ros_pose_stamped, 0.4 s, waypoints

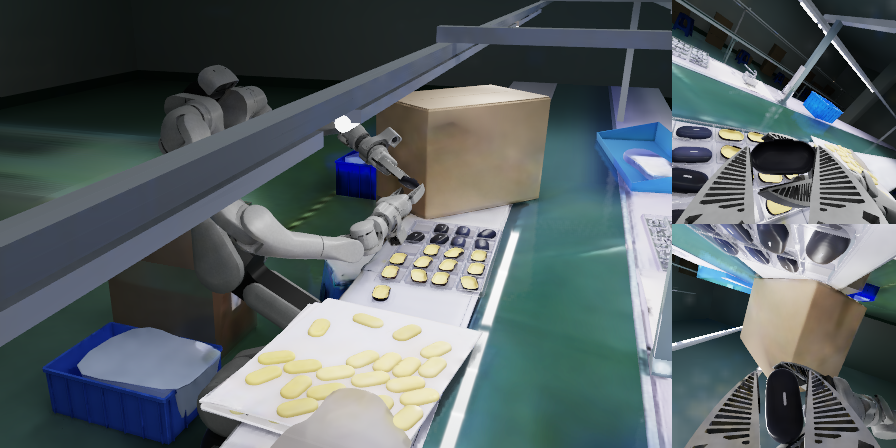R 493 288 187, 11 98 14, -94 15 -30, 63. L 481 293 214, 76 -59 -27, -38 -73 57, 84. Camera 971 -1660 803, -33 88 -34, 94 35 0
right_pose: {position: {x: 0.4927, y: 0.2881, z: 0.1870}, orientation: {x: -0.506, y: 0.415, z: 0.409, w: 0.636}}
right_gripper: {position: 0.0631}
left_pose: {position: {x: 0.4807, y: 0.2929, z: 0.2139}, orientation: {x: 0.796, y: -0.015, z: 0.483, w: 0.364}}
left_gripper: {position: 0.0840}

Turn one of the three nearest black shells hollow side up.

right_pose: {position: {x: 0.4923, y: 0.2883, z: 0.1879}, orientation: {x: -0.506, y: 0.415, z: 0.410, w: 0.636}}
right_gripper: {position: 0.0660}
left_pose: {position: {x: 0.4835, y: 0.3269, z: 0.2185}, orientation: {x: 0.796, y: -0.014, z: 0.482, w: 0.364}}
left_gripper: {position: 0.0731}
